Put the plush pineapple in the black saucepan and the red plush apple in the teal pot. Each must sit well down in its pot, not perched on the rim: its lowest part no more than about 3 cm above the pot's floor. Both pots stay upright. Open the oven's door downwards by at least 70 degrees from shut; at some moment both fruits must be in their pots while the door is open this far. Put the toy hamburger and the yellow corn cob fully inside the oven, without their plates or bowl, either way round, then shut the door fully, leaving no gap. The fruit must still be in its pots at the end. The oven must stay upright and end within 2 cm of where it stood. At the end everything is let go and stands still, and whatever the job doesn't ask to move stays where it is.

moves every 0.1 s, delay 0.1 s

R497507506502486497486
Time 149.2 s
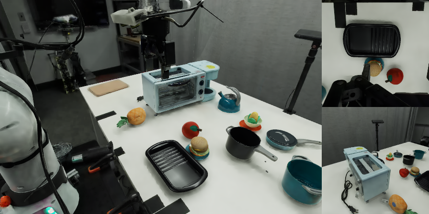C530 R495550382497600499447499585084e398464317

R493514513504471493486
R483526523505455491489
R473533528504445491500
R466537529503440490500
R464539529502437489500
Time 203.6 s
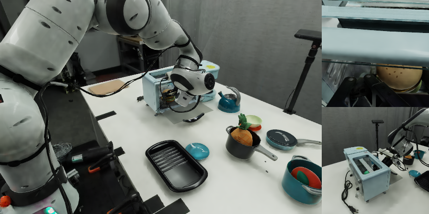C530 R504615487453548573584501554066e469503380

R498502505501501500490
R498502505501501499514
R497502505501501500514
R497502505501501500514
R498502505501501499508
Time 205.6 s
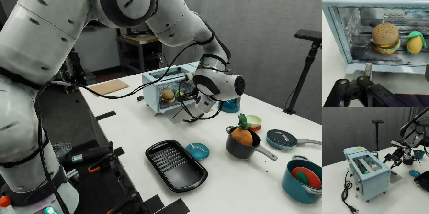C530 R523607461453547575585502553080e474498369

R494498495
R497499497
R500501498
R502502500
R503503501
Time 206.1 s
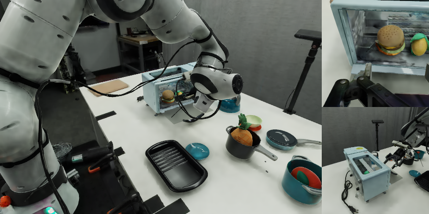C530 R520605460453547574584500554080e472495368

R502503501
R502502501
R502502501
R502501501
R501501501
R501501502
R501501502
R499506489496501497460
R498511477491502493460
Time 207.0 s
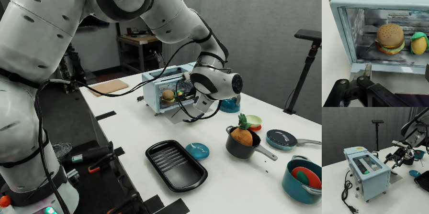C530 R521606460454549574585500553078e472494368

R495518453486504490460
R491519435482504489460
R489517424482504489460
R489514421483504490460
R490514434487504491462
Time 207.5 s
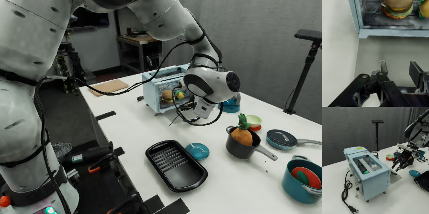C530 R522616442464567565587499549033e467489367

R491515447490504492472
R489521472494503494482
R488527492497501497491
R487527507
R488527515
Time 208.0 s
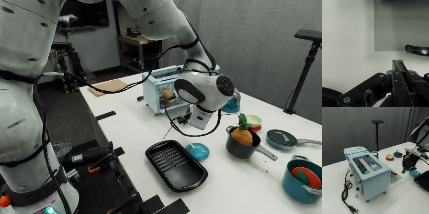C530 R520624427473577558589497545000e464485365

R486526517500500501500
R485523517500500503500
R490516514
R497509512
R501488513503502502500
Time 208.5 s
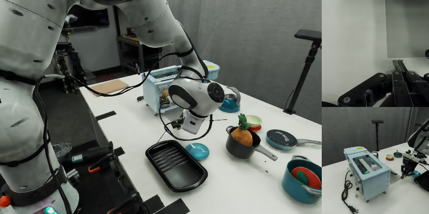C530 R514632430470577556588500547000e464488369

R501470516505502502500
R498453522507502503500
R493439525509502505500
R485433530510501507500
R479430535510501508500
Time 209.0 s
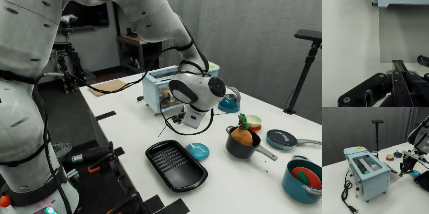C530 R515623434471575559589498546000e462485367

R473434540510501508500
R469439544510500508500
R465449549510500508500
R464457552510501508500
R466468548509501508500
